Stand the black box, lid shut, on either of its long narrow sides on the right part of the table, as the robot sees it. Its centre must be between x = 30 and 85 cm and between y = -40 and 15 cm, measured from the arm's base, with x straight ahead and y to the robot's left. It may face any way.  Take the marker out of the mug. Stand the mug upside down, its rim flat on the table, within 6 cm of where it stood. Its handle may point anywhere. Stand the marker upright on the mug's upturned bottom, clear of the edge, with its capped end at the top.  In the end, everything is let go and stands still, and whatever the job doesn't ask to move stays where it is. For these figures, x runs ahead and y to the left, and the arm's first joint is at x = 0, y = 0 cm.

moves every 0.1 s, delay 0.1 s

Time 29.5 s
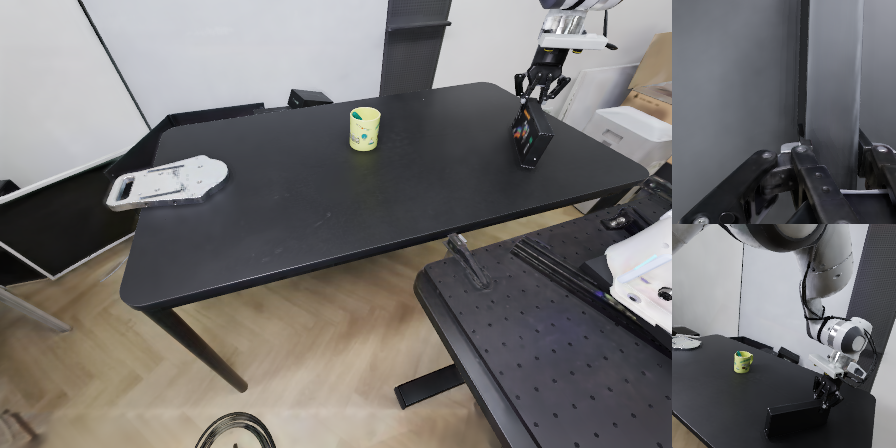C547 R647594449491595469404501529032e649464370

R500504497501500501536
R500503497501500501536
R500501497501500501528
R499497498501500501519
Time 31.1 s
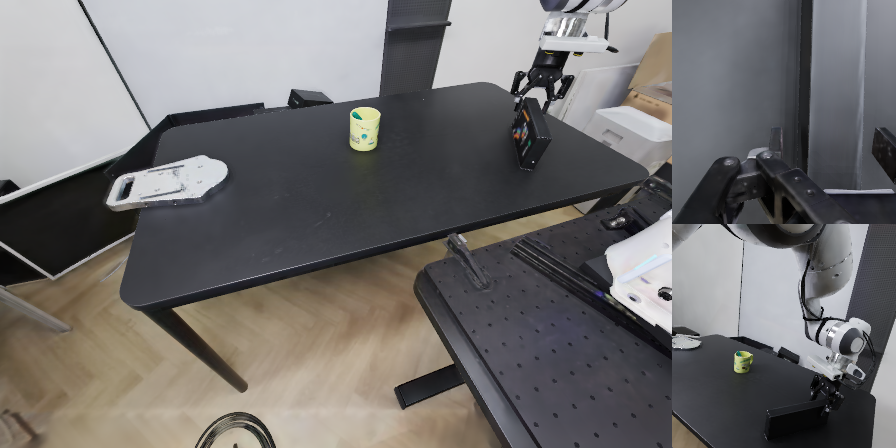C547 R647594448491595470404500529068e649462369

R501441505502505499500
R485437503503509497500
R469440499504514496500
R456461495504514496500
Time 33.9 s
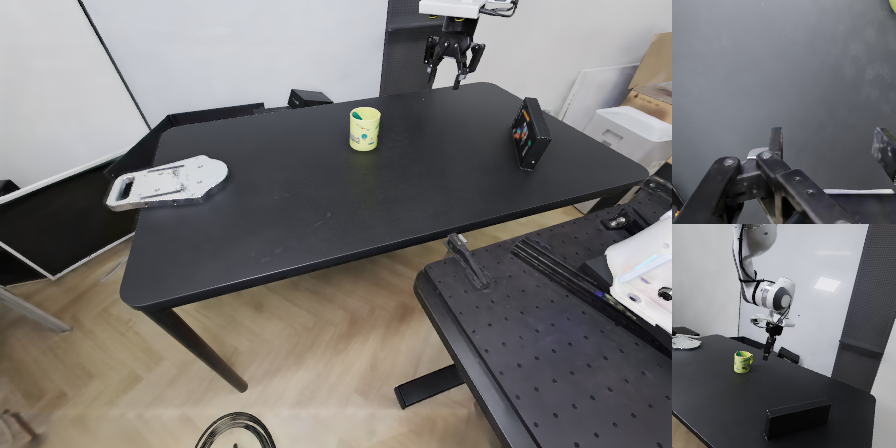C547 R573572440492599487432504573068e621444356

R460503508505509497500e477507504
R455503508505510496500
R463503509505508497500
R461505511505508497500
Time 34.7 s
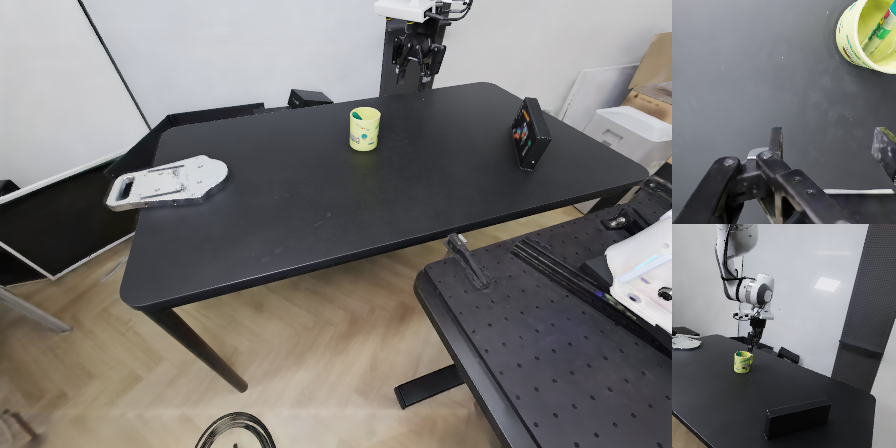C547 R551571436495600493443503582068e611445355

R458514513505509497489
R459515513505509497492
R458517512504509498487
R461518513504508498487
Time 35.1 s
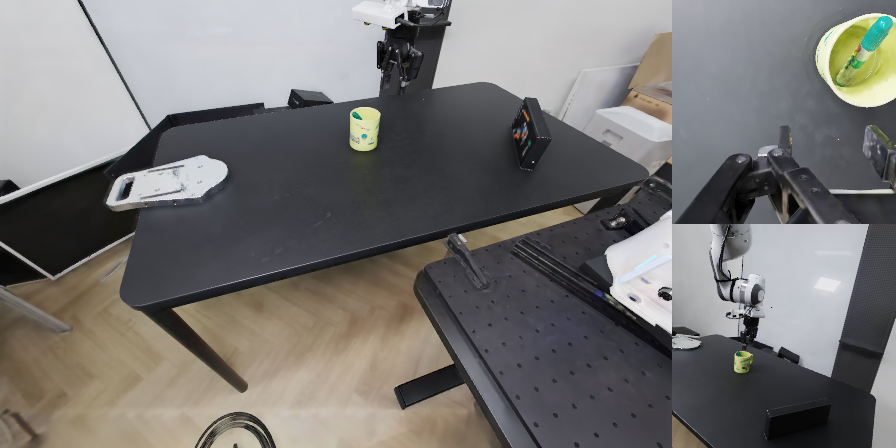C547 R539573435497600495449503586054e605448357

R465518514504507498490
R474515515504506498500
R477514514504505498492
R480513514504505498492
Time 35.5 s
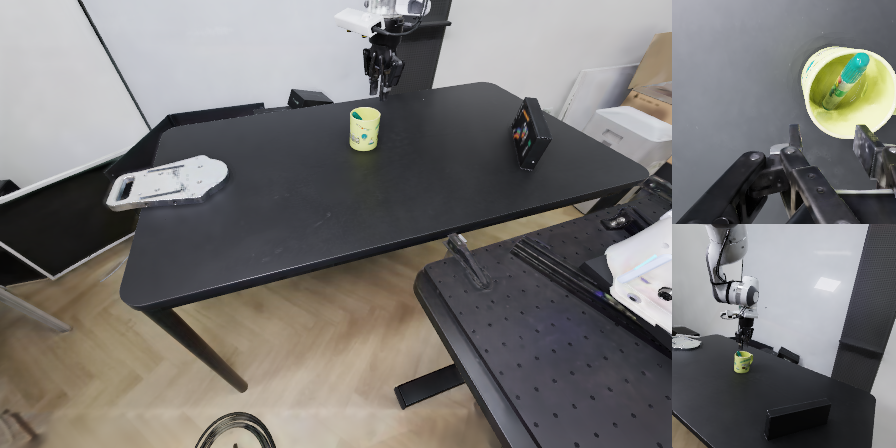C547 R531575435498600496453502588042e601452358

R481512513503504498494
R482512512503504498500
R484511512503504498500
R485511511503504498500
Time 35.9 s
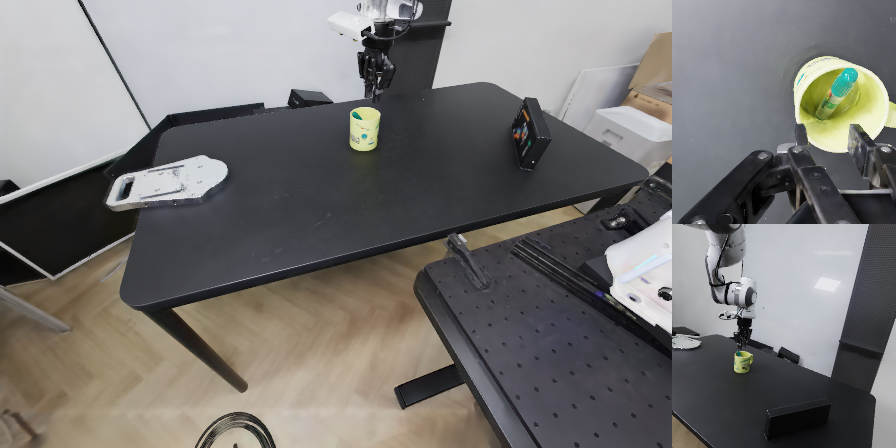C547 R527577436498600497456502590036e599453359

R485511511503503498500
R485511511503503498500
R488510511503503498500
R490509511503502498500
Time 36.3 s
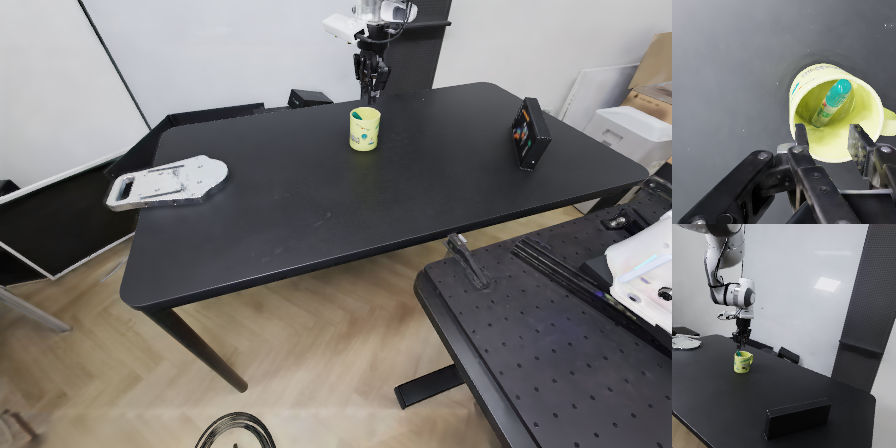C547 R525578436498600498457501590036e597454360

R493508511503502498500
R494508511503502498500
R494508510502502498500
R494508510502502498500
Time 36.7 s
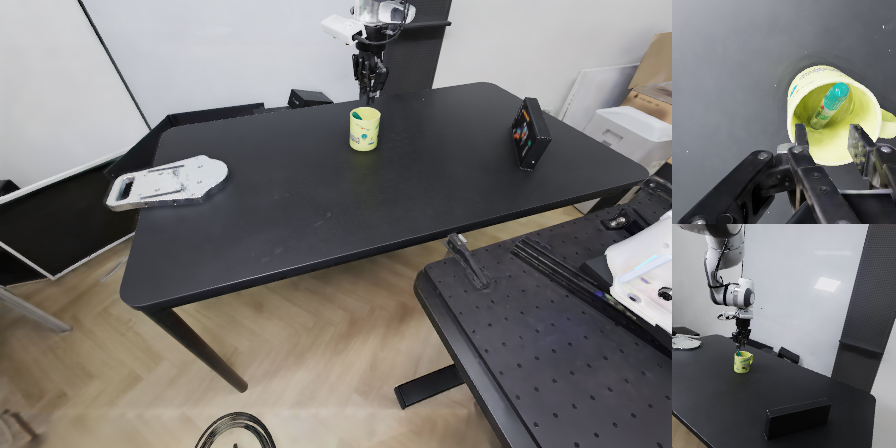C547 R525578436499600499458501591036e596455360

R494507508
R495505506
R498503503
hold
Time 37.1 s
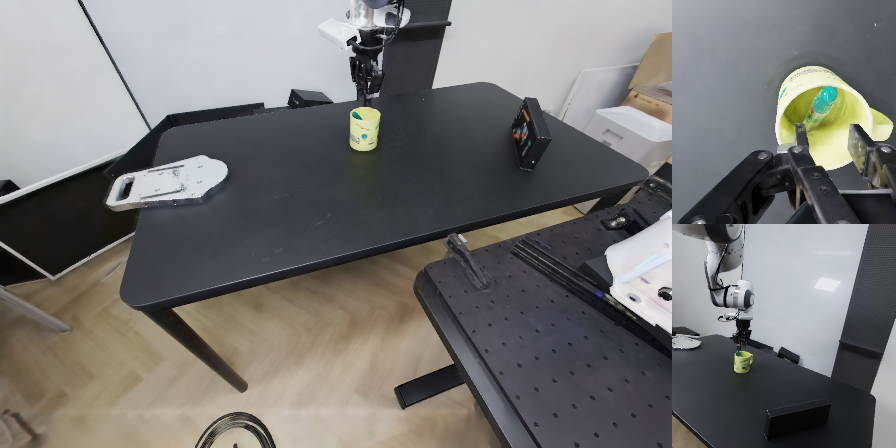C547 R523580438500600500459500591036e595457361

R502498500
R502497499
R501498498
R501498498
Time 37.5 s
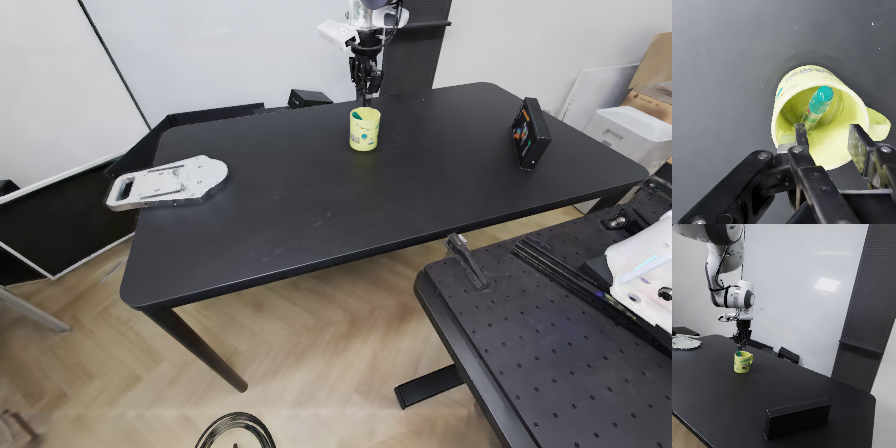C547 R523580439500600500459500591036e594458361

R501499498
R501499498
R501499498
R501499498
R501499498
R501499498
R501499498
R501499498
R501499498
R501499498
R501499498
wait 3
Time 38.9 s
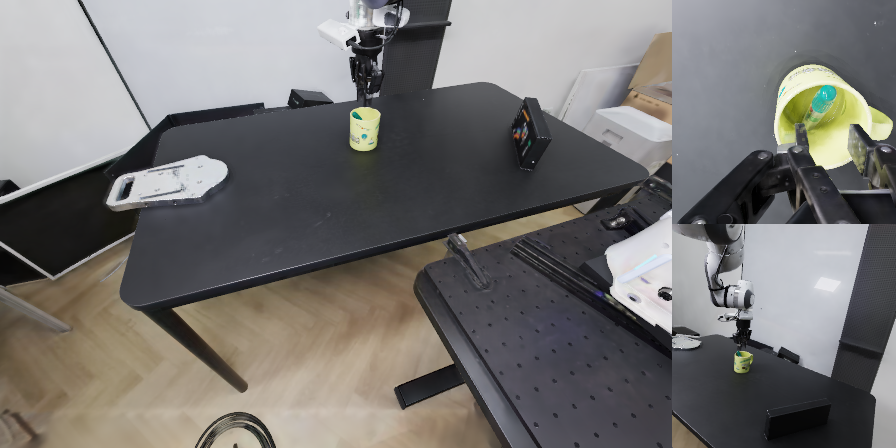C547 R523580438501600500459500591036e595458361

hold
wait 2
R498503501500502501495
R497507501500505500495
R496513501500507501493
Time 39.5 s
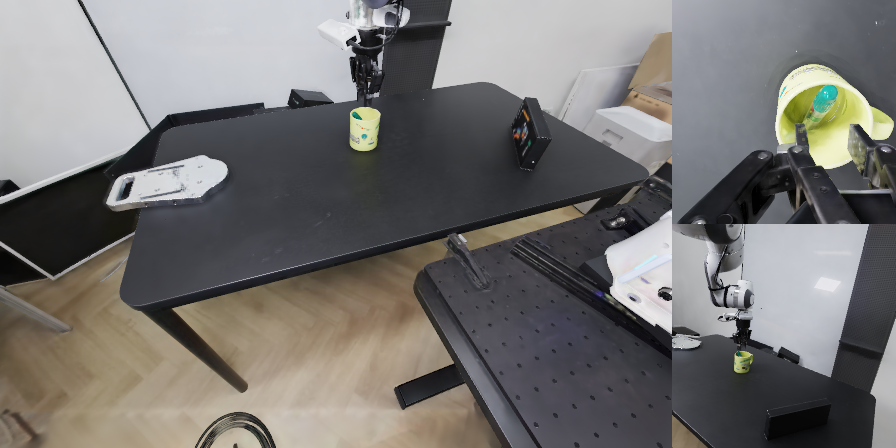C547 R523580438501600500459500591033e595457361

R494520502500509501500
R494526503501507501500
R493530504501504501500
R494527505
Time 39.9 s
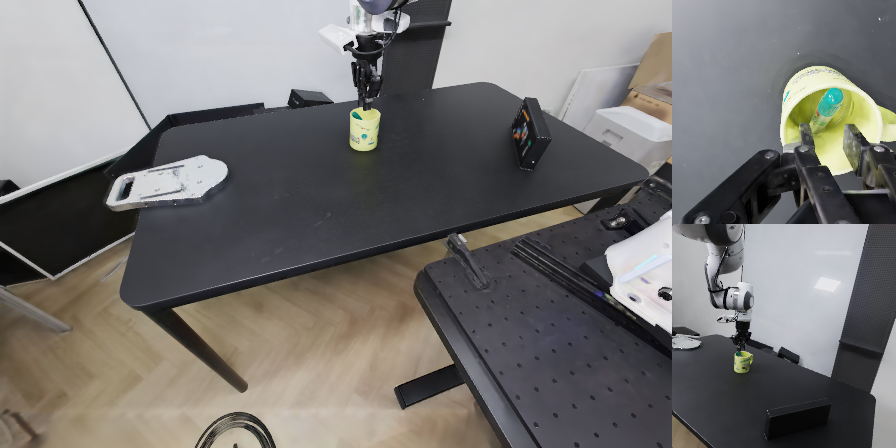C547 R523583437501600499465501594029e594458362

R494524506
R495520507
R495518508
R495517508
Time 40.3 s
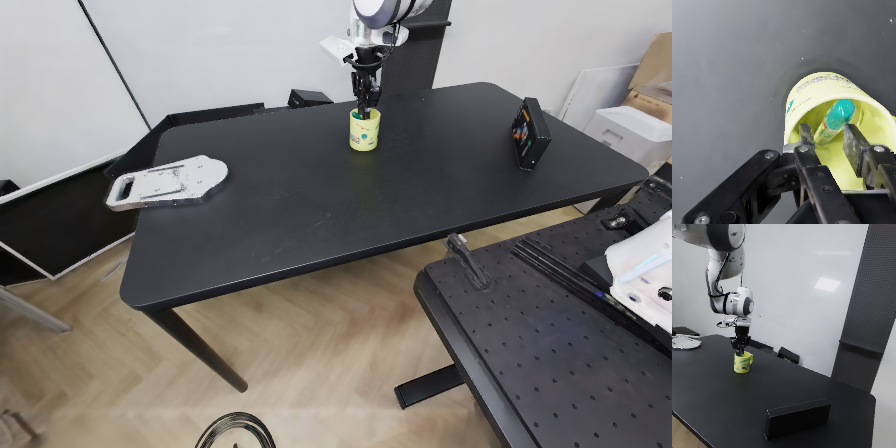C547 R523588436500600498466502594029e593461363

R494517508
R494518507
R494519507
R494519507
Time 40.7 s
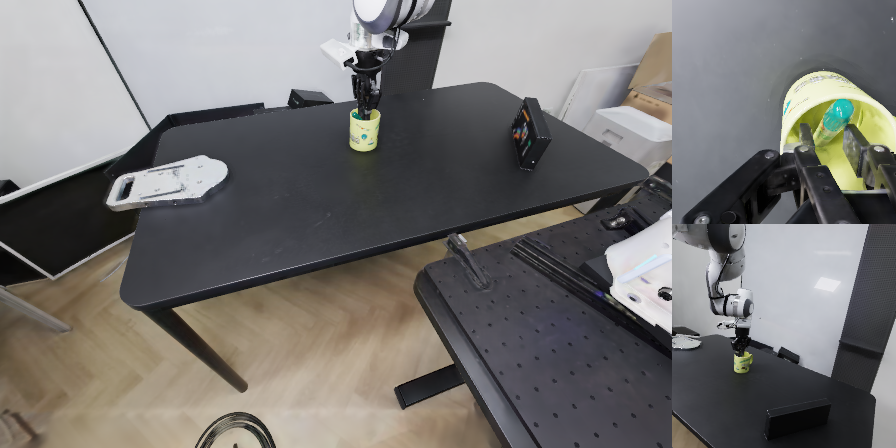C547 R524590437500600498466501594029e593462364

R494517507
R494513508
R494510508
R494508509
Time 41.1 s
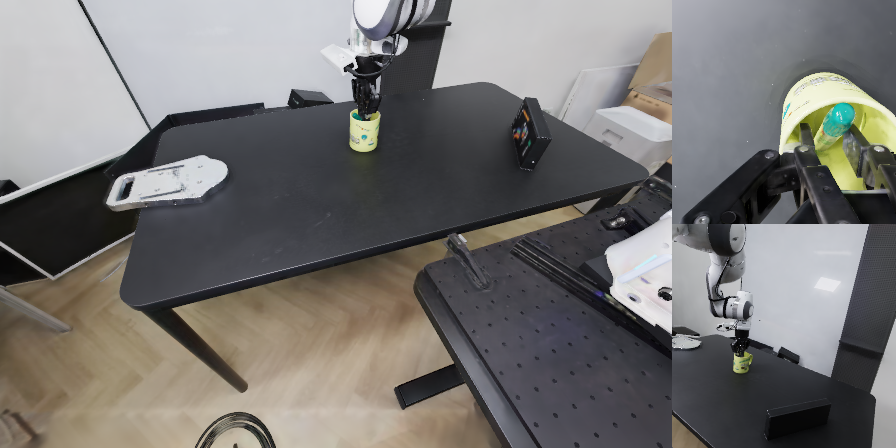C547 R524593436500600498466502594029e593463365

R494507508
R496506506
R498503504
R500501503
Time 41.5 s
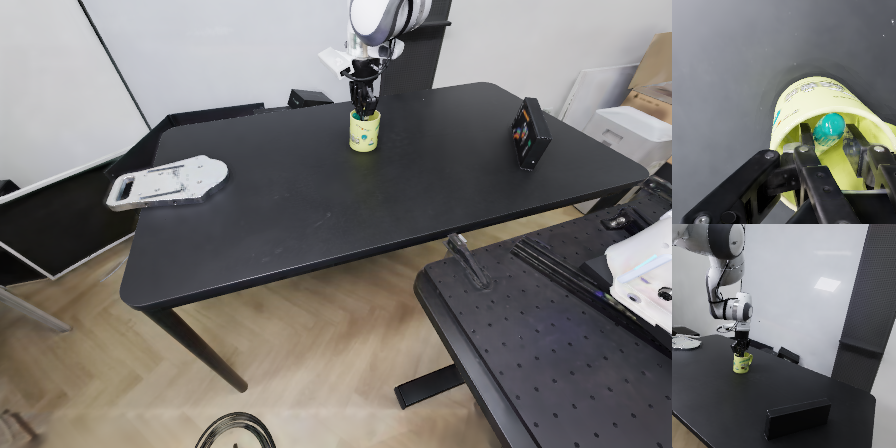C547 R522595438500600500466500594029e591465365

hold
hold
R501499498
R501499498
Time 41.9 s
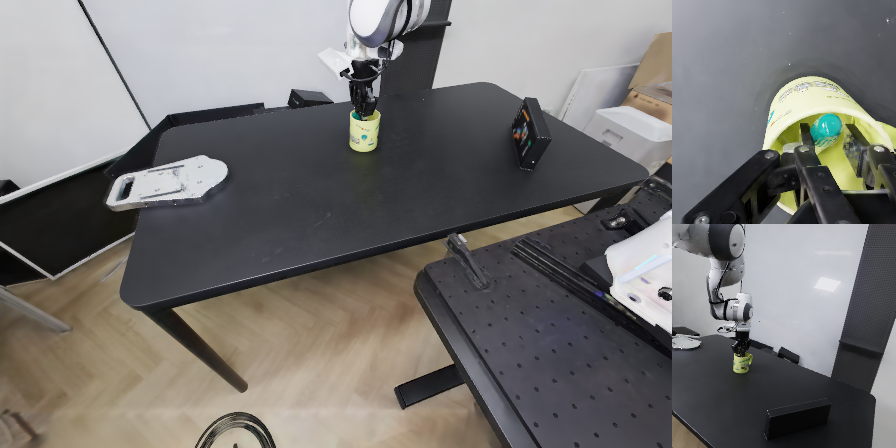C547 R522595438500600500467500594029e591466365

R501499498
R501499498
R501499498
R501499498
R501499498
R501499498
R501499498
R501499498
R501499498
R501499498
R501499498
R501499498
R500498499
R500498499
R500498499
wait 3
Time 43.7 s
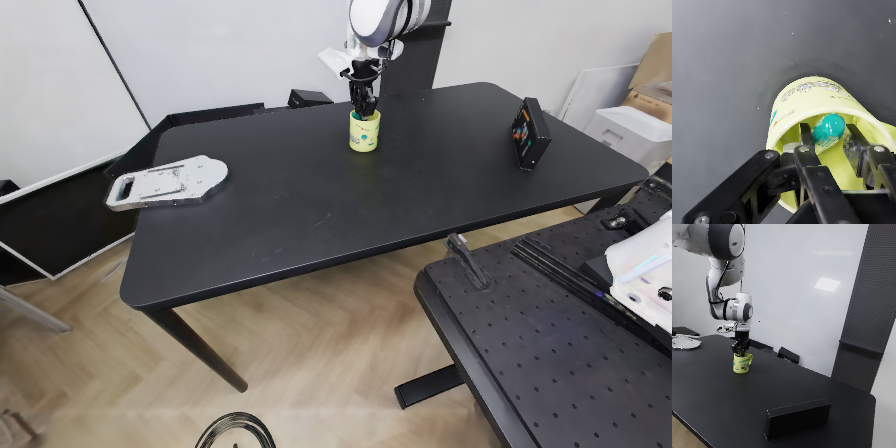C547 R522595438500600500466500594029e591465365

hold
hold
R500500501500501500471
R500500501500501500471
R500500501500501500475
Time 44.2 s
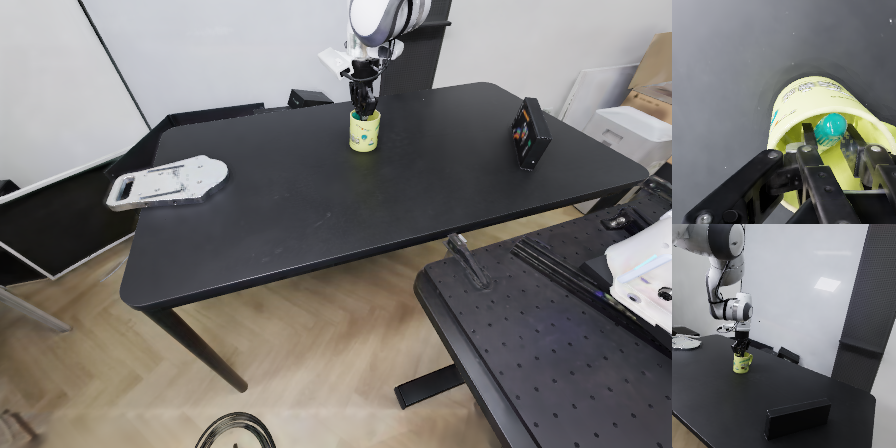C547 R522595438500600500466500594017e591465365

R500500501500501500483
R500500501500500500483
R500500501500500500483
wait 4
R498491500
R496481499
R493462498
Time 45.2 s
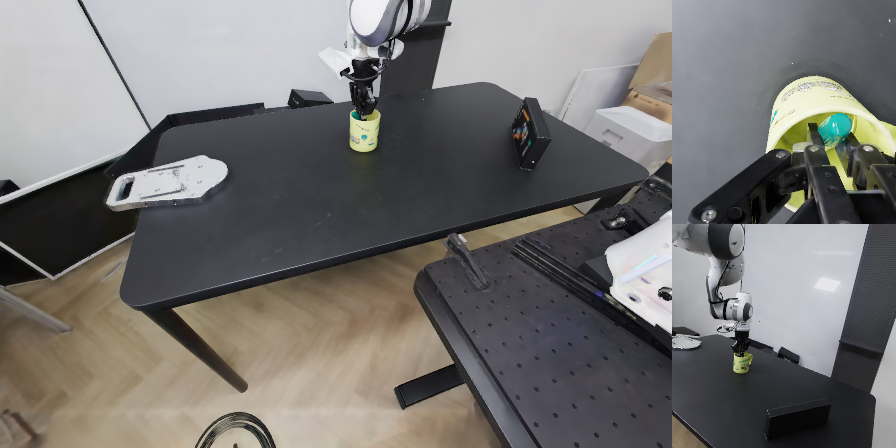C547 R522593439500600501467499594017e591464364

R490447495
R489436493496494503490
R490432490492487506490
R495436490488481508490
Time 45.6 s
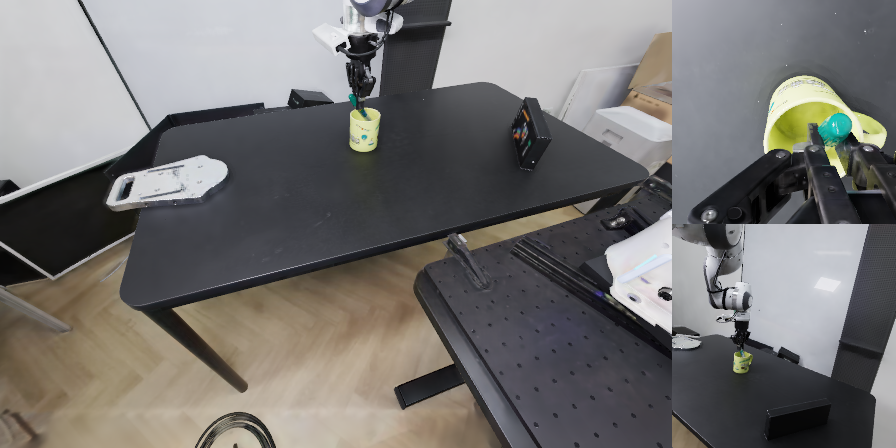C547 R519580438499600500464499593017e593459361

R501441491487478510490
R516459491487477510490
R528475490488478510490
R529488490490481509490
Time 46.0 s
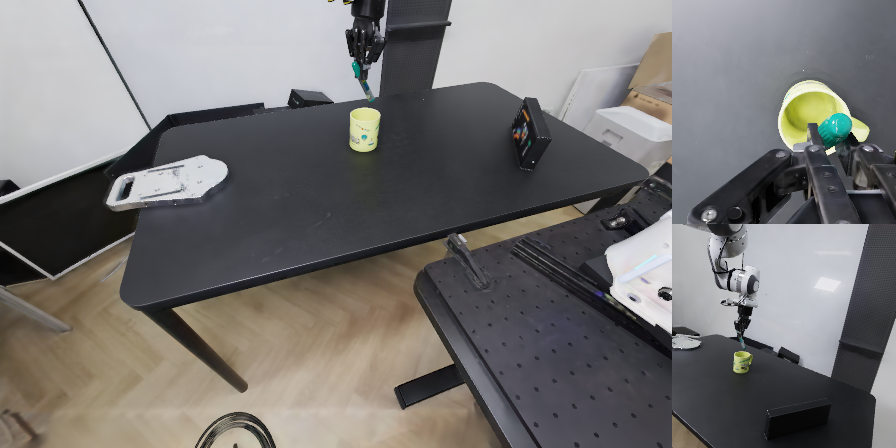C547 R523561436492599487444506583017e601453360

R534496488490483508490
R537499485491483508490
R539499484491483508490
R542500485491482509490
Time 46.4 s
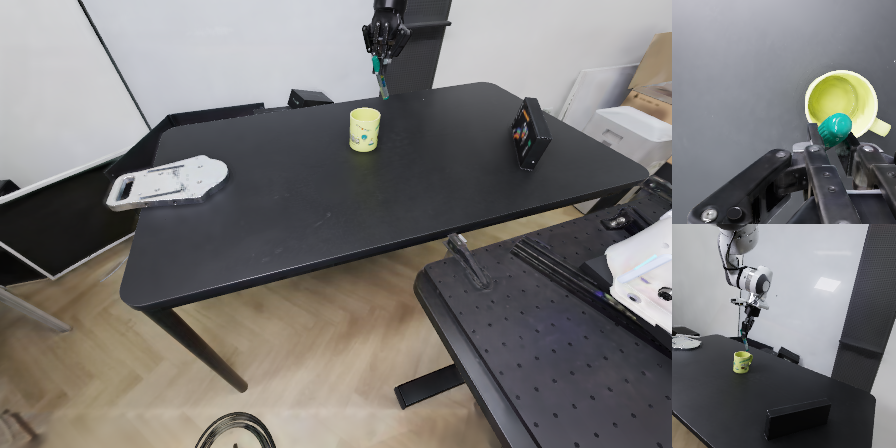C547 R534561435489597477431509572017e609451361

R544501486490481510490
R537501487491483509490
R534509489490482510490
R531516490489480511490
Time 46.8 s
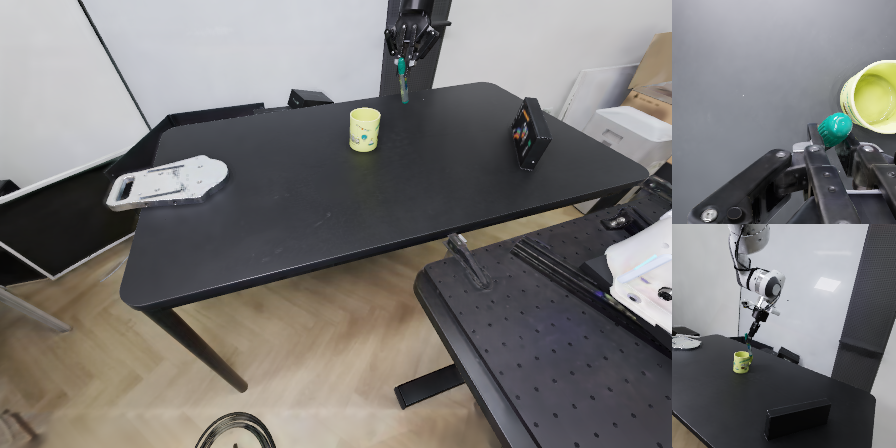C547 R547562432487594468421510560017e614450361

R518515493491484509490
R510526497491484510490
R504535501490483511490
R500532503491485510490
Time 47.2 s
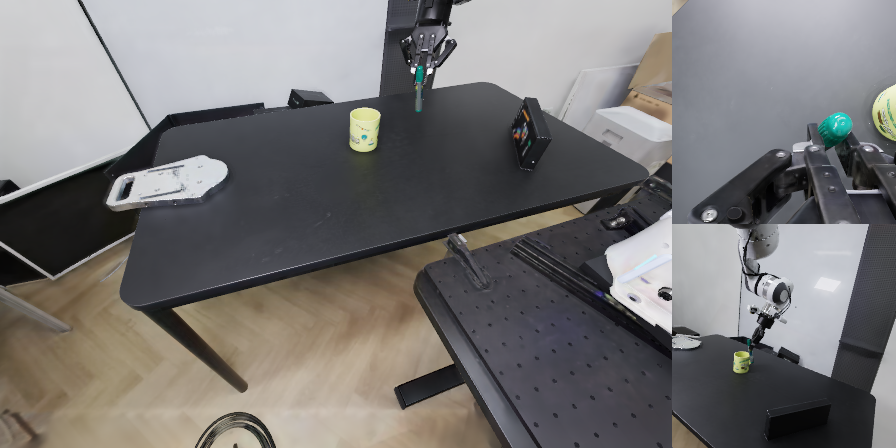C547 R556566430488590458411509545017e618452364

R499538508491485510490
R499542511491484510490
R498536511493486508490
R497537511493487507490
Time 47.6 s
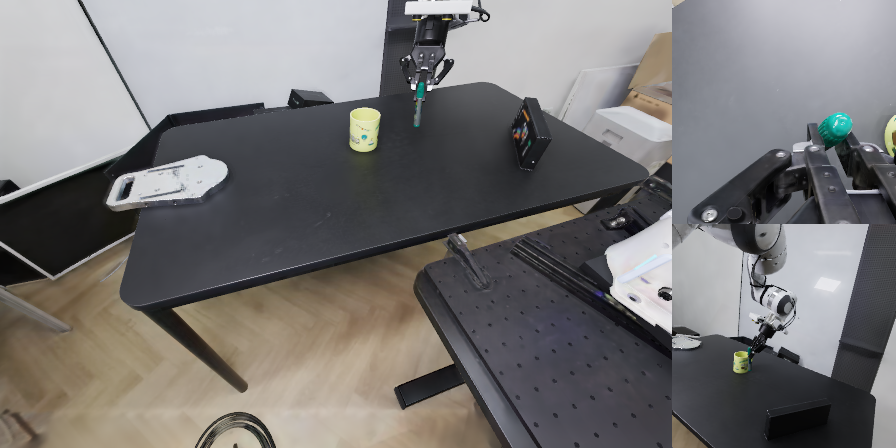C547 R558578429488584448405504530017e619462372

R496534510494489506490
R495530510495490506490
R494527509497493504490
R494524507498495503490
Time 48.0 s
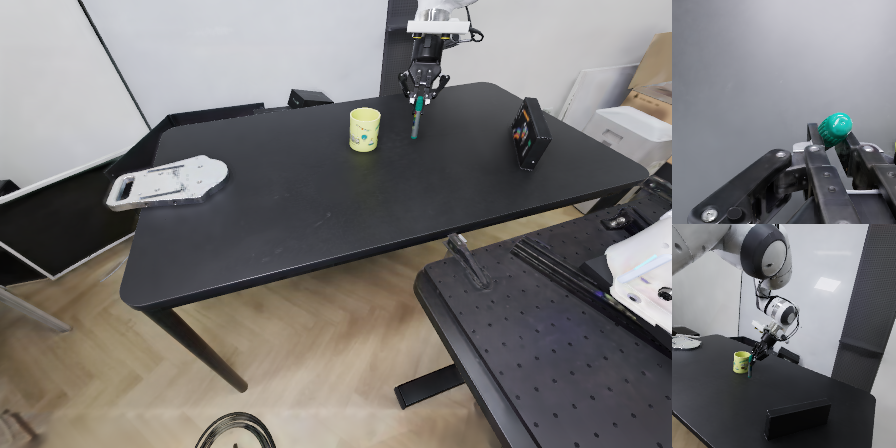C547 R559585430488581443403501523017e619470377

R495521505499496502490
R495518504499496501490
R496517504500497500490
R496516505
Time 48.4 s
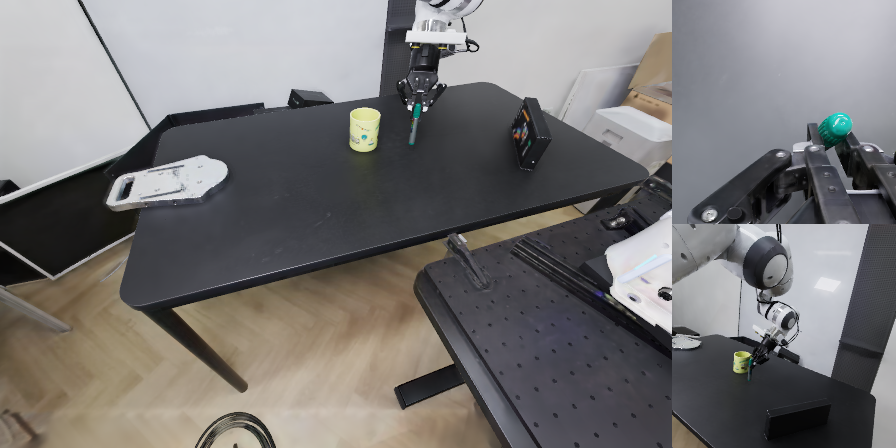C547 R559589431488580442402500521017e619475380

R496517504
R496517505
R497516505
R497514506
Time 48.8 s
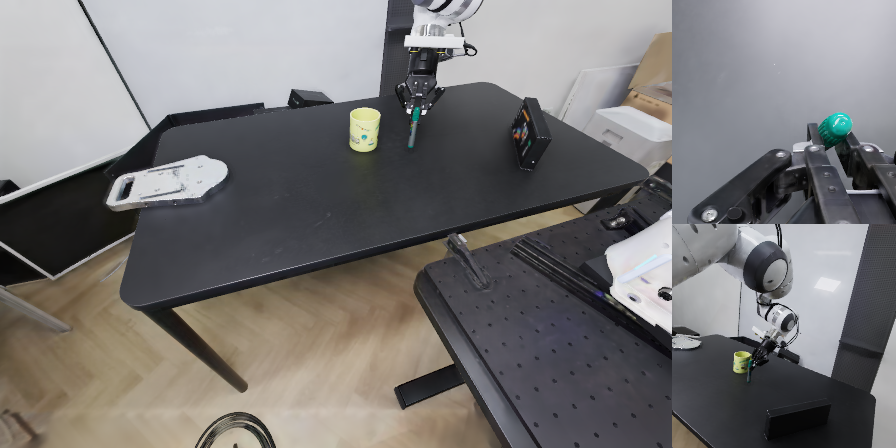C547 R558592431488580441402500520017e618477380

R497512506
R497510506
R497510505
R497510505
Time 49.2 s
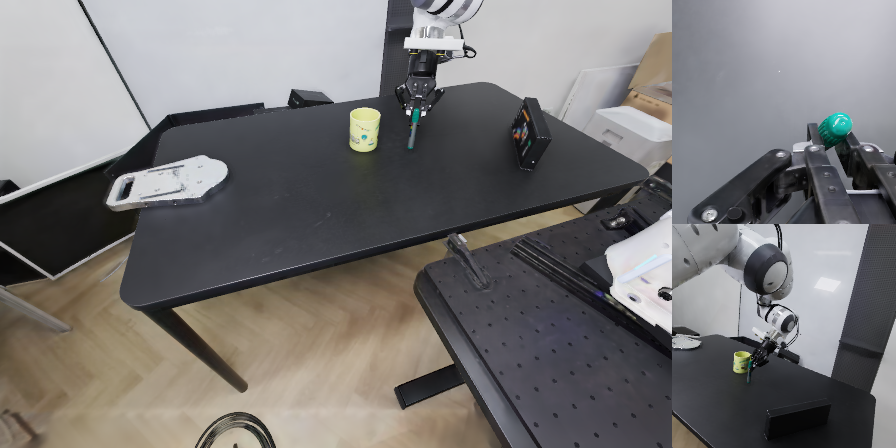C547 R558592431488580441402500520017e618477381

R497509505
R498507504
R499505503
R501505501
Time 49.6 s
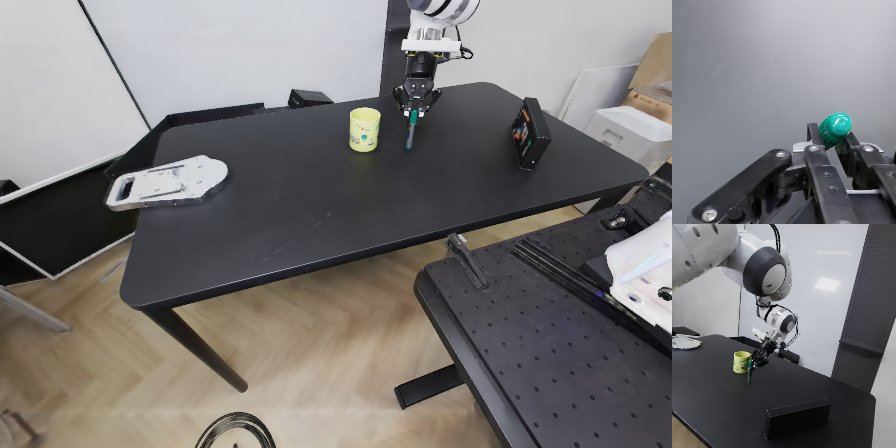C547 R557593432489581442402500519017e617479381

R502505501
R502505500
R502505500
R501505500499500501540
R501505500499500501540
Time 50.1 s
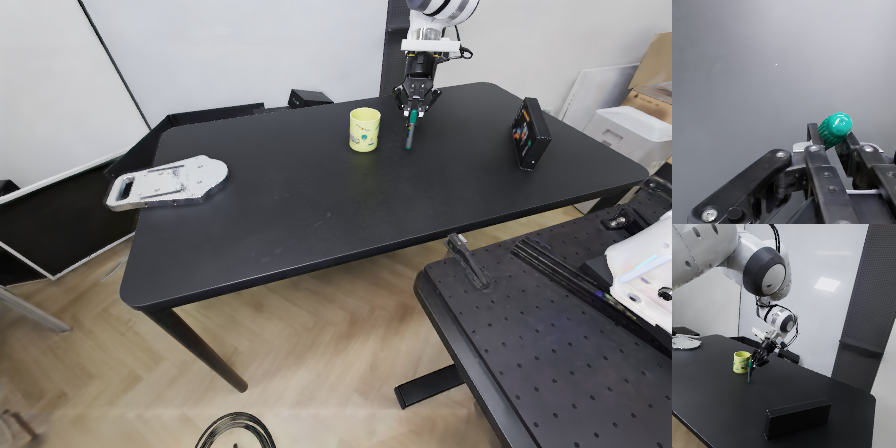C547 R557594432489581442402500518017e616479381

R501505500499500500540
R500502500500500500539
R499497500500500500530
R499494500501500500521
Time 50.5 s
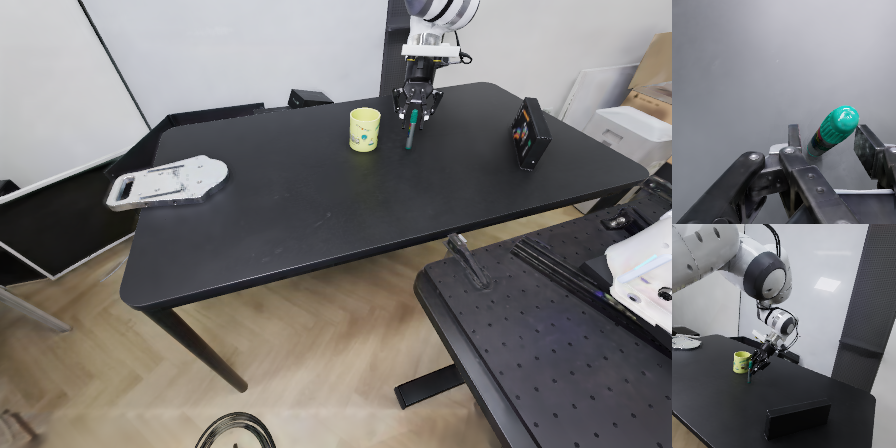C547 R558596432489580441402500519054e616481382

R500494500501500500512
R500495499
R501495498
R501496498
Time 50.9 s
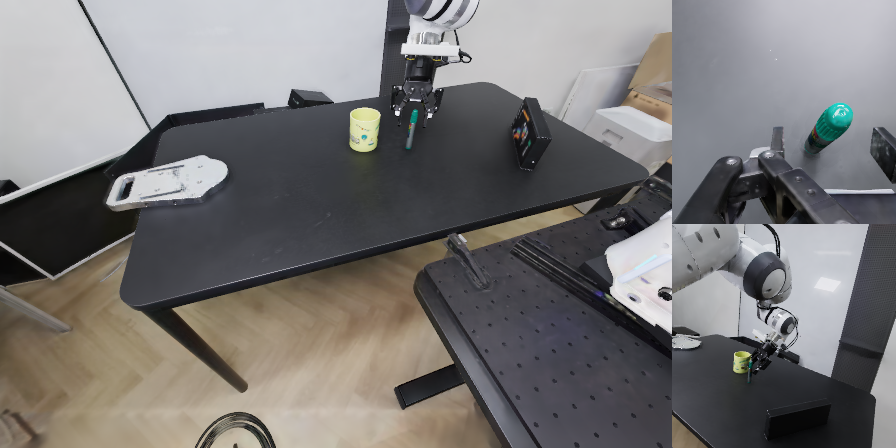C547 R557596433489580442402500519066e616481382

R501497497
R501498496
R501499496
R501500497
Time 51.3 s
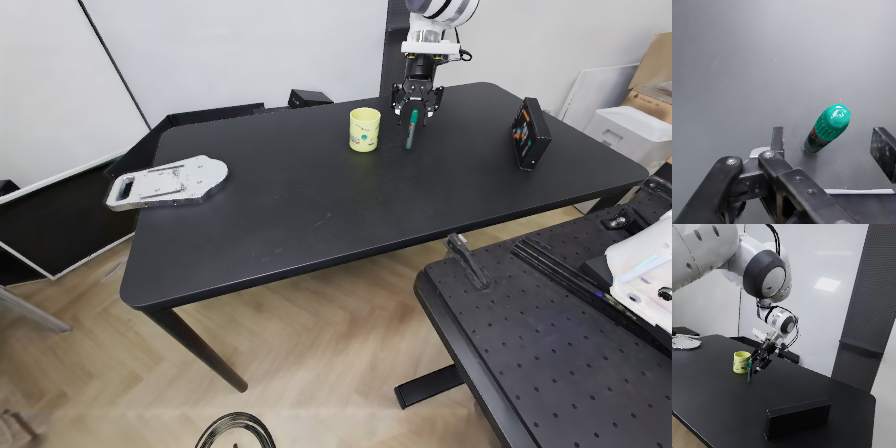C547 R557595433489581442402500518066e616480381

hold
R501492503
R502484506
R503464511501499500500
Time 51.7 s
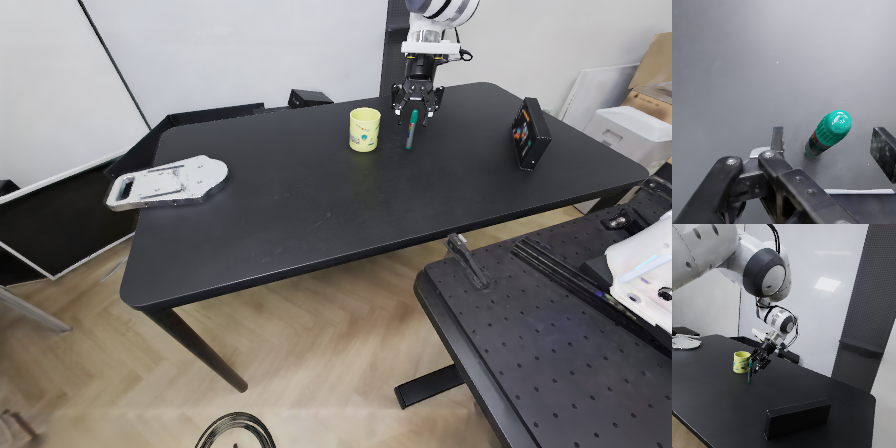C547 R557594432489581442402500518066e616478380

R503446514503497500500
R494437517507492501500
R486435519511488501500
R475455520512487500500
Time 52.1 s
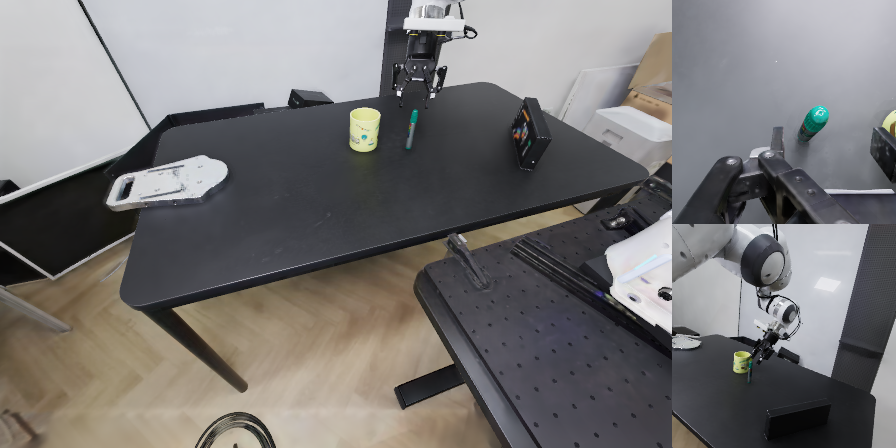C547 R556579438491585448401497513066e615472378

R467475521512487499500
R462492522511487499500
R459503525510488500500
R457508529510489501500
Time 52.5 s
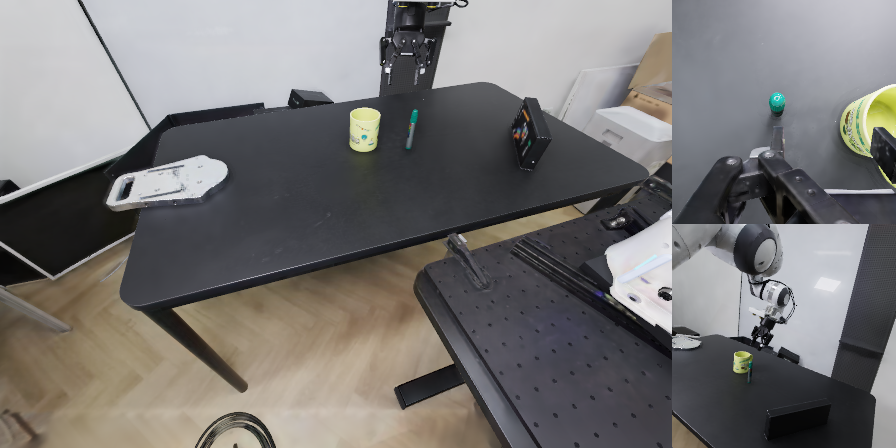C547 R546570442498591459400498500066e610469375

R457511532509490501500
R457514534510490501500
R457516535511490501500
R466516530509492501500
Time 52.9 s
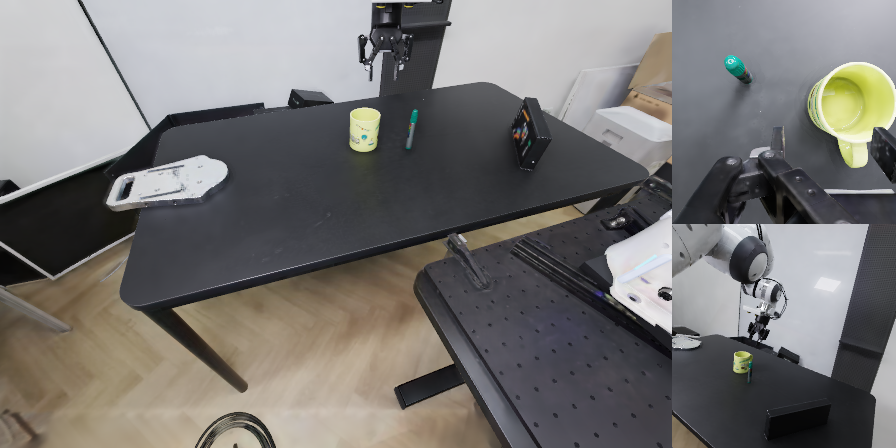C547 R533571448501595470401498489066e602475376

R471519528507493500500
R476521526506494500500
R480522525505495500500
R486519519503497500500
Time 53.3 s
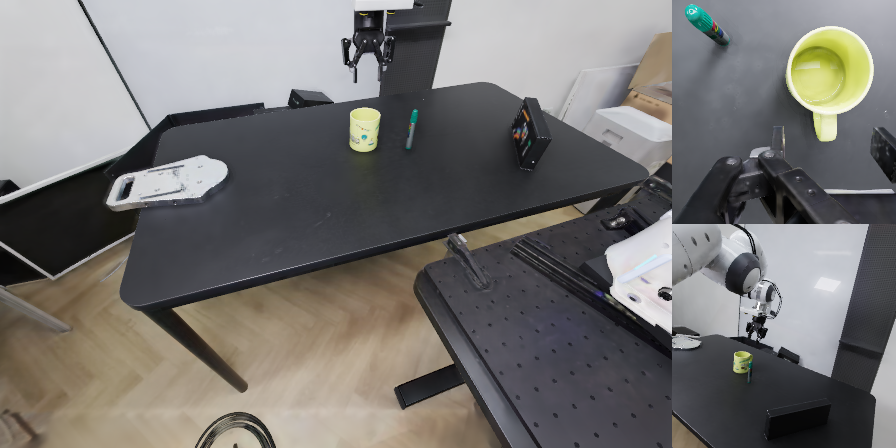C547 R526573453503597476402498482066e596481376

R490519516503498500500
R493518514502498500500
R495517514503498500500
R495517513503498499500
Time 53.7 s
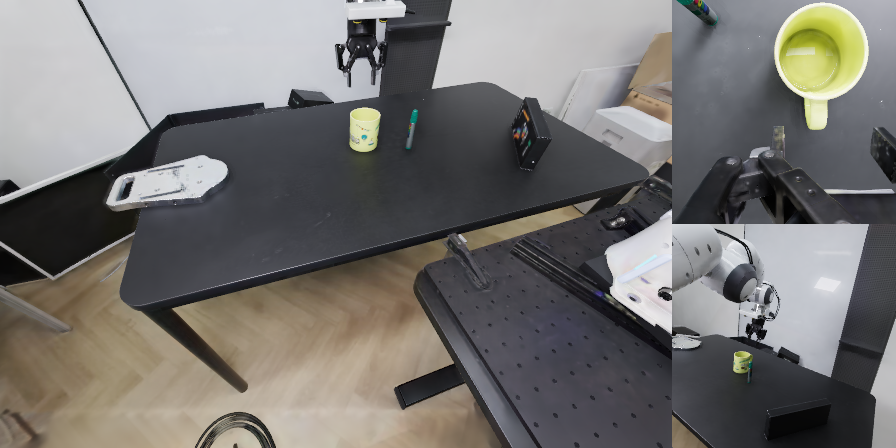C547 R522576455503598479402498480066e593486376

R496517512503498499500
R495516511502498499500
R495517511502498500500
R496516511502498500500
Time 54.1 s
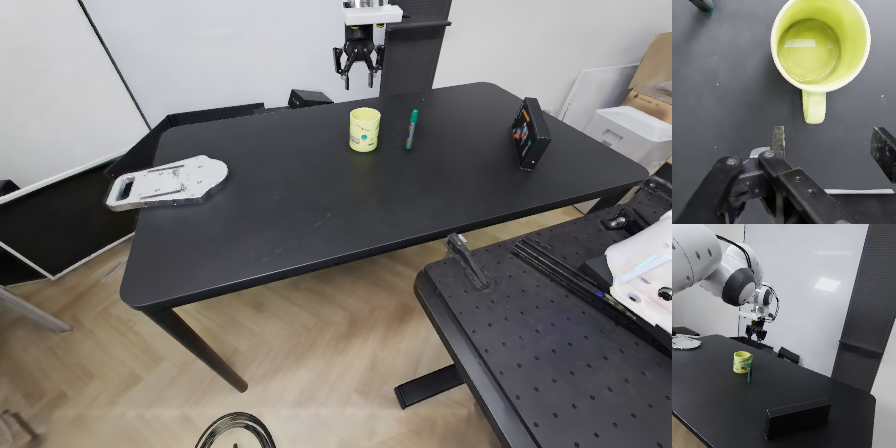C547 R520579457503598481403499478066e591489376

R498515510
R500512509
R500510508
R501509507
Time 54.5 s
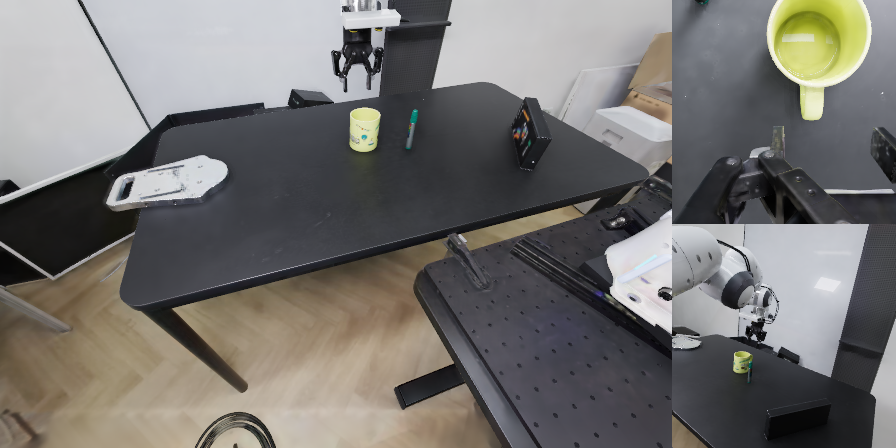C547 R520580457503598482403499477066e590491376

R501509507
R501509506
R500508506
R500504505
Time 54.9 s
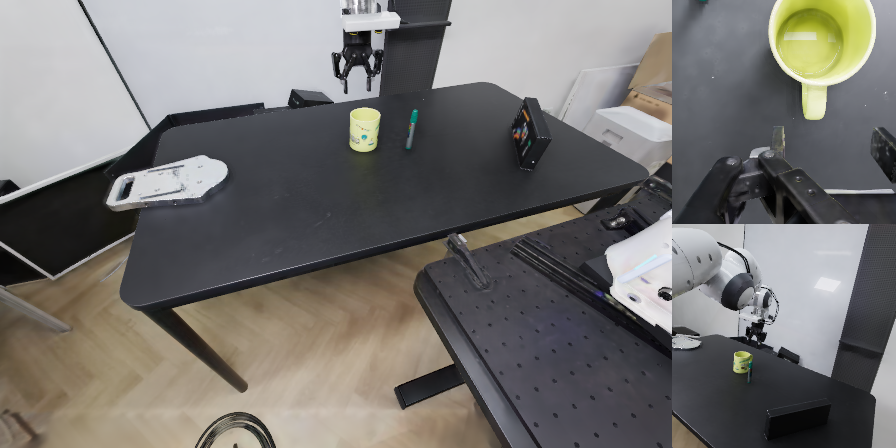C547 R520583458504598482403499476066e590492376

R500500505
R500497503
R501496501
R502497498
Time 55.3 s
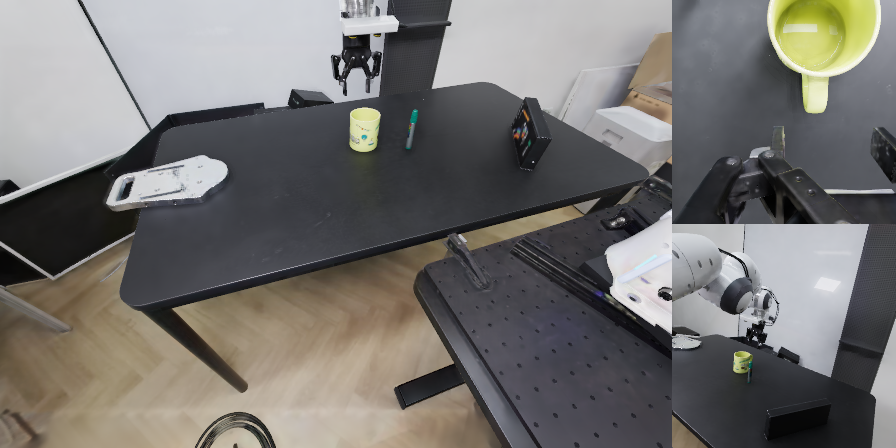C547 R519583460503599483403499476066e589495377

R502498497
R501499497
R501499497
R501499498
